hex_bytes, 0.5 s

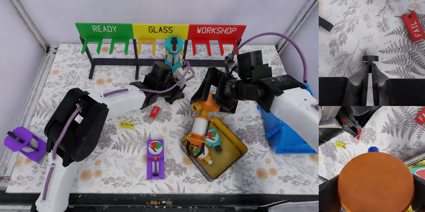R 152 550 333, -47 75 46, 83 55 -5, 87. L 88 673 444, 71 56 42, 50 1 -87, 7. Camera 708, 0 87 50, 100 -1 0

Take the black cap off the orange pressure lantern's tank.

80080080080080080086E87C7E57E282184B82CFFF
